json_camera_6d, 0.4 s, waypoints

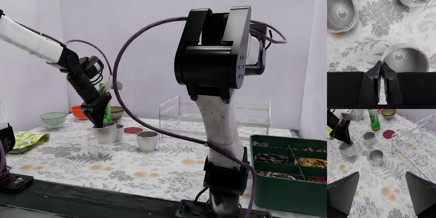R 111 -82 831, -63 -3 78, 78 -3 62, 86. L -216 56 961, 48 76 44, 62 7 -78, 3. Camera 374, 0 -97 -23
{"right": {"position": [0.111, -0.082, 0.831], "rotation": [-0.005, -0.999, -0.041, 0.780, -0.030, 0.625], "gripper": 0.086}, "left": {"position": [-0.216, 0.056, 0.961], "rotation": [0.623, -0.649, 0.437, 0.619, 0.068, -0.782], "gripper": 0.003}}

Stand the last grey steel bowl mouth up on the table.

{"right": {"position": [0.117, -0.072, 0.828], "rotation": [-0.097, -0.990, -0.100, 0.777, -0.138, 0.614], "gripper": 0.086}, "left": {"position": [-0.230, 0.059, 0.954], "rotation": [0.709, -0.570, 0.414, 0.603, 0.187, -0.775], "gripper": 0.000}}
